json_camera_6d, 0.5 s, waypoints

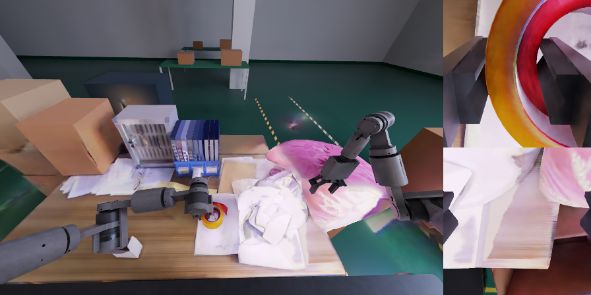R 453 203 688, -3 78 62, 100 0 5, 74. L -89 350 762, -4 66 75, 99 -9 13, 27. Base. Camera 812, 2 -77 -64
{"right": {"position": [0.453, 0.203, 0.688], "rotation": [-0.038, -0.621, 0.783, 0.999, -0.001, 0.048], "gripper": 0.074}, "left": {"position": [-0.089, 0.350, 0.762], "rotation": [-0.155, -0.741, 0.653, 0.987, -0.092, 0.130], "gripper": 0.027}, "base": [0.000, 0.000, 0.000]}

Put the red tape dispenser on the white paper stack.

{"right": {"position": [0.453, 0.202, 0.688], "rotation": [-0.037, -0.622, 0.782, 0.999, 0.000, 0.048], "gripper": 0.074}, "left": {"position": [-0.067, 0.360, 0.772], "rotation": [-0.178, -0.755, 0.632, 0.983, -0.107, 0.149], "gripper": 0.000}, "base": [-0.001, 0.001, 0.001]}
